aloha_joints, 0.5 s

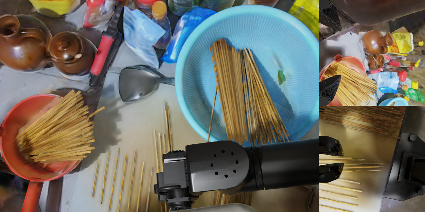R joints -72 -25 110 -119 29 0 77, 209 0 57, -6 -1 -100, -19 98 0, 14. L joints 33 7 60 -139 0 45 -76, 265 451 210, 74 -29 -60, -36 -93 1, 92. Camera 152 30 1093, 24 3 -97, 12 -99 0
[0.580, 0.131, 1.045, -2.425, -0.001, 0.781, -1.323, 1.00, -1.256, -0.429, 1.917, -2.072, 0.514, -0.002, 1.341, 0.15]

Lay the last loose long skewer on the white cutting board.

[0.580, 0.131, 1.045, -2.425, -0.001, 0.781, -1.323, 1.00, -1.396, -0.510, 1.769, -1.909, 0.230, -0.237, 1.374, 0.15]
